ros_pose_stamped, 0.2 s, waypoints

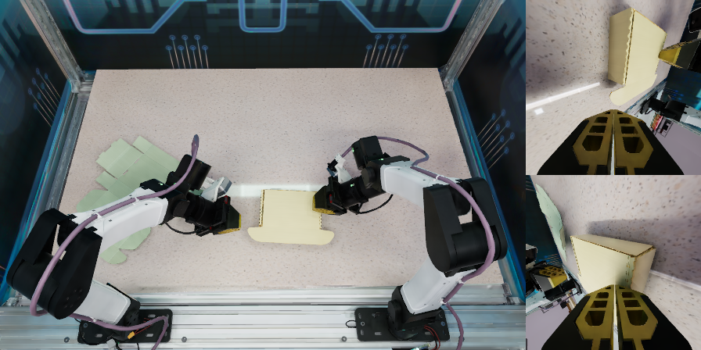R 269 -131 52, 0 70 -71, -2 -71 -70, 0. L 210 62 74, -2 -70 -72, 0 -72 70, 0. Camera -163 7 951, 50 -1 -86, -1 -100 0
right_pose: {position: {x: 0.2685, y: -0.1311, z: 0.0525}, orientation: {x: -0.926, y: 0.008, z: 0.005, w: 0.378}}
right_gripper: {position: 0.0000}
left_pose: {position: {x: 0.2103, y: 0.0616, z: 0.0742}, orientation: {x: 0.927, y: -0.005, z: -0.009, w: 0.375}}
left_gripper: {position: 0.0000}

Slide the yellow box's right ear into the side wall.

right_pose: {position: {x: 0.2685, y: -0.1311, z: 0.0527}, orientation: {x: -0.926, y: 0.008, z: 0.004, w: 0.378}}
right_gripper: {position: 0.0001}
left_pose: {position: {x: 0.2113, y: 0.0522, z: 0.0726}, orientation: {x: 0.930, y: -0.027, z: -0.014, w: 0.367}}
